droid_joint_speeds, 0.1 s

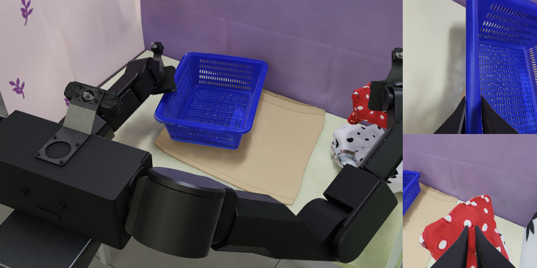R joints -49 34 -5 -63 -41 35 63, 740 -426 272, 83 28 -49, 32 -95 0, 9. L joints 42 -5 -20 71 28 32 -64, 750 143 102, 64 -15 -75, 16 -93 32, 17. Torso joints 100. Base. Camera -347 -442 1027, 68 30 -66, 41 -91 0

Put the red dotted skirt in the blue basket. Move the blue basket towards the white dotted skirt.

[0.00, 0.00, 0.00, 0.00, 0.00, 0.00, 0.00, 1.00, -0.01, 0.02, -0.01, 0.06, 0.01, 0.06, -0.21, 1.00, 0.000, 0.000, 0.000, 0.00]
